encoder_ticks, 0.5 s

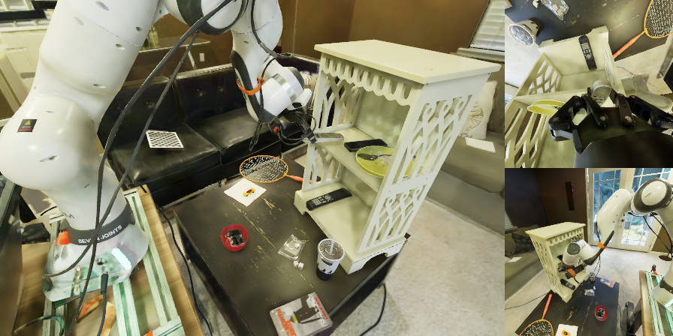R joints -8 38 21 -105 -84 152 100, 714 121 429, 54 -21 -82, 36 93 0, 43. Camera 94 -496 888, 41 70 -58, 86 -51 -1
1953,2476,2284,849,1094,3778,3191,43

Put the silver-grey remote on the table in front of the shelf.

1950,2462,2288,836,1108,3775,3185,3
